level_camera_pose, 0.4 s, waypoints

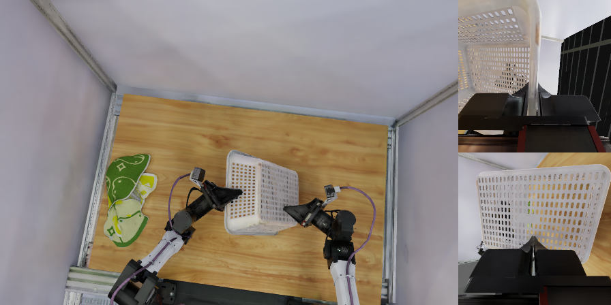R 197 1214 65, -72 29 63, 41 91 5, 0. L 27 1116 111, 78 -25 57, -34 -94 6, 13. Camera 1414, 0 98 21, 100 0 0
R549803266428529563541591505000 L507779278578475557466406506013

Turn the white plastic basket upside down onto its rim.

R548805266427530562541591504000 L507779277578475557466406506000
